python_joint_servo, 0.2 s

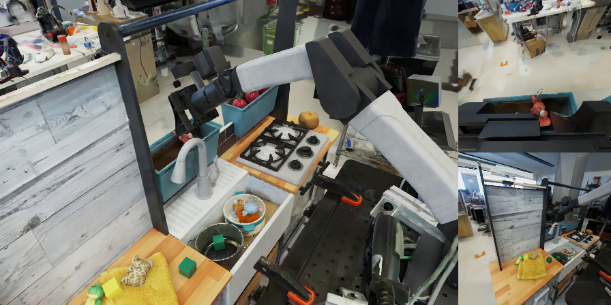R joints -9 151 123 -12 -11 -1, 650 -69 302, 78 8 -63, 1 -99 -12, 66. Camera 132 436 777, 47 -63 -61, -80 -60 0
arm.servo_j([-0.156, 2.635, 2.149, -0.206, -0.199, -0.014])
arm.gripper.move(0.066)

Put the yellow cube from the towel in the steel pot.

arm.servo_j([-0.180, 2.357, 1.846, -0.149, -0.265, -0.094])
arm.gripper.move(0.068)
